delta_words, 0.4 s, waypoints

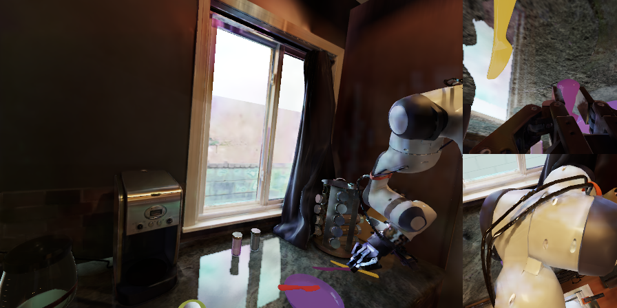R 521 476 682, -60 80 10, -16 0 -99, 22. Camera 528, 1 10 100, 100 -8 0

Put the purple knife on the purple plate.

R left 81 up 14 near 64 tipaway 1 ccw 9 tipright 3 close 22
